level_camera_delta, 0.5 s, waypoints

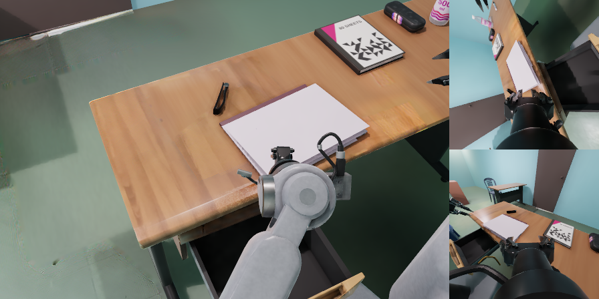R 492 650 750, -74 58 35, 41 -3 91, 88. L 109 709 523, 0 69 72, -1 72 -69, 30. Camera 846, 0 79 62, 100 0 0

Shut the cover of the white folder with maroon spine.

R500500500500500500501 L494494488500500500501
